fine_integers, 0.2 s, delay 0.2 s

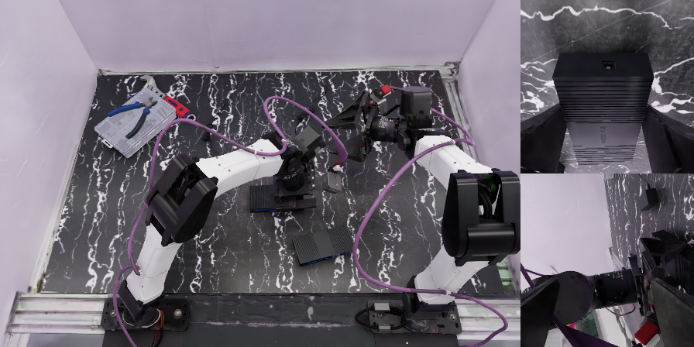R 371 -127 188, 34 89 -30, -13 -27 -95, 86. L 290 -22 31, 6 -23 -97, -100 -3 -5, 65. Camera -171 13 959, 50 3 -87, 1 -100 -3
37072,-12678,18802,-18487,3590,-2347,8584,29024,-2206,3140,21440,-21030,3057,6534

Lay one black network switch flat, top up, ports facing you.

37064,-12691,18713,-18503,3620,-2345,8620,27371,-438,1731,21418,-21333,1571,2438
